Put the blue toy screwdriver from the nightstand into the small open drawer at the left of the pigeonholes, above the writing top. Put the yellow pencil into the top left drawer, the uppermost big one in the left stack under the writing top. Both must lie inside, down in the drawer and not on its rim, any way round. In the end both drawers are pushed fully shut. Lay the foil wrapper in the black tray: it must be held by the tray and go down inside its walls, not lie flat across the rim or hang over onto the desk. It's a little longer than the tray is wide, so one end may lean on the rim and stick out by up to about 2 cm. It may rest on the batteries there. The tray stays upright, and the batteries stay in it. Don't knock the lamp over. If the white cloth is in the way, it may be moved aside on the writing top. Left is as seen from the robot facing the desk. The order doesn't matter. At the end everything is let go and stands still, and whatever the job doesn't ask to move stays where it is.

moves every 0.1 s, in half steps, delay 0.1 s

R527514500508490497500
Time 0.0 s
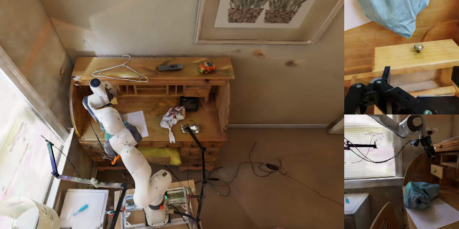C556 R371845522489592536401486504083e436778393

R554528500518480496500
R593546498525468490500
R625552487527460487500
R644548477526456484500
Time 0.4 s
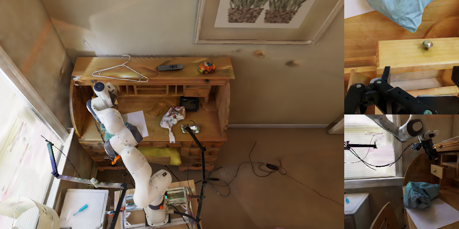C556 R377850526487588545401488494083e438776392

R652542470526452484500
R642534464521452486500
R631528463518454487500
R617518468513458487500
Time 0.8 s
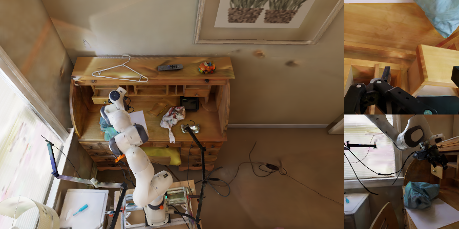C556 R400860527483583554405500470083e448769391

R608512472513460488500
R602506476510460489500
R599504481508462488500
R602502484508462488500
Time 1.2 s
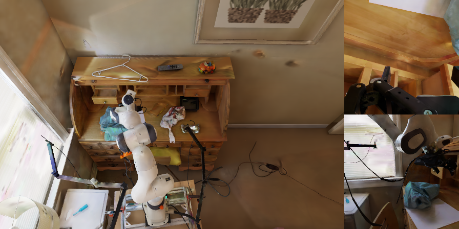C556 R417864525478581554412508453083e460766392

R603502487508462488500
R605500488505460489500
R611500489504460488500
R620500489501458489500
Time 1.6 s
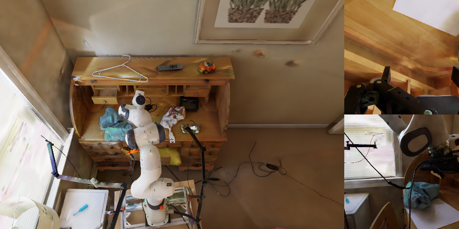C556 R433867526473581552423514438083e472765393

R626500490498454490500
R641498491496448491500
R655496495494444490500
R665490503494442495500
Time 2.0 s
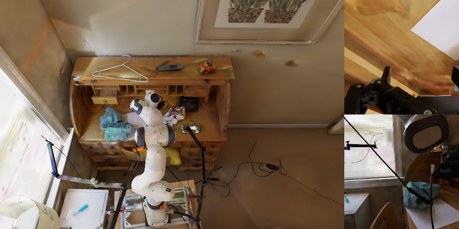C556 R455869524468584543440517422083e484765393

R667488506493442496500
R668490509492444498500
R667494511494446499500
R665500507494450499500
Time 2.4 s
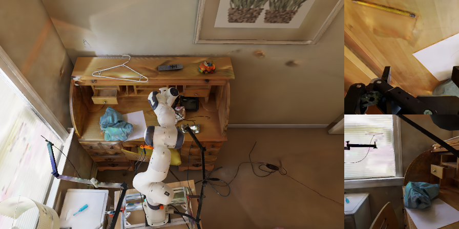C556 R482867522461587529463514408083e496768393

R664504504495454497500
R665514496495458497500
R667518488496460498500
R666532474496466500500
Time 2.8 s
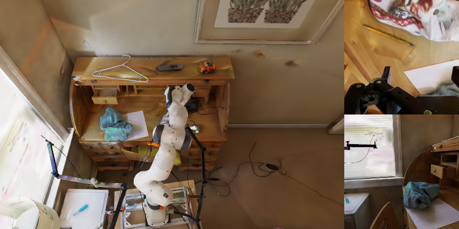C556 R507869519459589518483511402083e506775396

R667544463496468500500
R656560449497474501500
R648572438499478502500
R627584430498482504500
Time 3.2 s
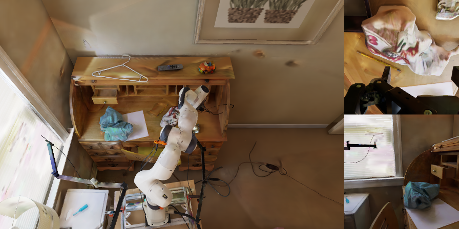C556 R529876512458590511493509401083e515782397

R613588423498486504500
R590586424500488504500
R575580428501492503500
R555570436501492503500
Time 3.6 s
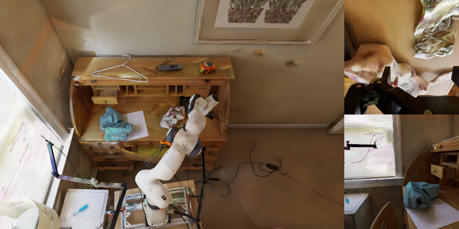C556 R547891499455589508499508400083e523788396

R544562444
R527538464
R514518480
R508504493
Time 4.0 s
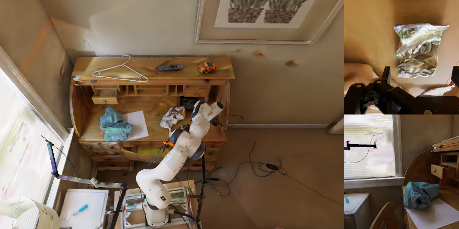C556 R552899492454589507500507400083e526790394

R505496498
R505496498
R505496498
R504496497
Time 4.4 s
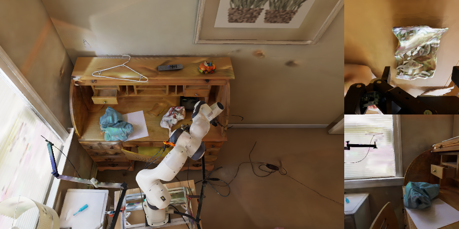C556 R553900492454589507500508400083e527790394

R504496497
R502496496
R500496496
R500496496
